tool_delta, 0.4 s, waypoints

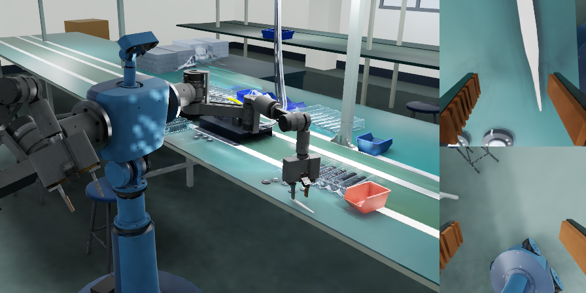R -320 512 1037, 43 87 -24, -87 33 -37, 68. L 298 785 1629, 0 100 0, -94 0 -34, 47. Base. Camera 815, 0 34 94, 100 0 0

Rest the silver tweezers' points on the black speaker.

R500500500500500500500 L521509500500500478499 B500500500
